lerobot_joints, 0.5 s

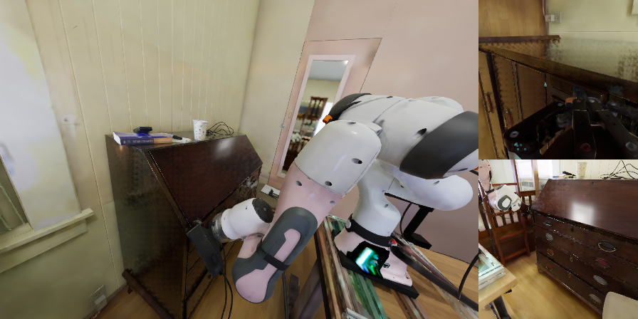R joints 56 51 -18 -121 45 205 97, 592 261 -46, 65 -3 -76, 76 -5 65, 0. Camera 348 584 438, 32 -89 -32, -91 -39 16
{"j1.pos": 55.9, "j2.pos": 51.3, "j3.pos": -18.2, "j4.pos": -120.5, "j5.pos": 44.5, "j6.pos": 205.4, "j7.pos": 96.6, "grip.pos": 0}

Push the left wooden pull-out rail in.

{"j1.pos": 56.3, "j2.pos": 53.7, "j3.pos": -20.1, "j4.pos": -118.4, "j5.pos": 41.8, "j6.pos": 205.0, "j7.pos": 99.2, "grip.pos": 0}
